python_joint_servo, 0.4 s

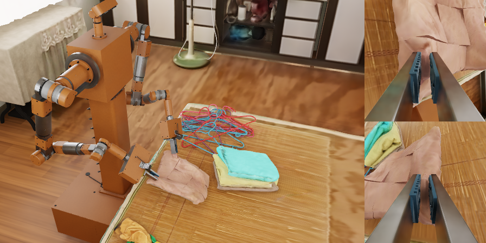R joints 76 -92 -84 -121 20 63 -1, 352 -233 154, 71 24 -66, 1 -95 -32, 9. L joints -85 -109 143 -112 12 92 -43, 365 -18 147, 31 -45 -84, -12 -89 43, 9. Camera 915 -1411 1350, -28 78 -56, 94 34 0
right.servo_j([1.324, -1.609, -1.467, -2.117, 0.346, 1.101, -0.020])
right.gripper.move(0.009)
left.servo_j([-1.487, -1.907, 2.493, -1.960, 0.210, 1.598, -0.746])
left.gripper.move(0.009)

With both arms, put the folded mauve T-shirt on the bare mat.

right.servo_j([1.165, -1.655, -1.515, -2.001, 0.116, 0.816, -0.054])
right.gripper.move(0.000)
left.servo_j([-1.408, -1.909, 2.591, -1.773, 0.385, 1.501, -0.811])
left.gripper.move(0.000)
